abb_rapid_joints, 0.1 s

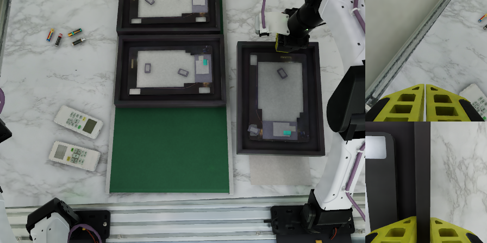R joints 3 125 113 -72 -13 -85, 450 -250 100, 10 22 -97, 99 -6 9, 11. L joints 34 45 45 -40 0 1, 224 445 205, 65 40 -65, 52 -85 0, 0. Camera -1 -2 856, 30 2 -95, -2 -100 -3
T_ROB_R: MoveAbsJ [3.5,125.2,113.2,-71.8,-12.7,-85.1], vmax, fine, tool0;
T_ROB_R: g_MoveTo 10.8;
T_ROB_L: MoveAbsJ [34.1,45.5,45.0,-40.1,0.4,1.1], vmax, fine, tool0;
T_ROB_L: g_MoveTo 0.0;

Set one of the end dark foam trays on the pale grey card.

T_ROB_R: MoveAbsJ [3.5,125.9,111.9,-77.0,-14.8,-86.9], vmax, fine, tool0;
T_ROB_R: g_MoveTo 0.0;
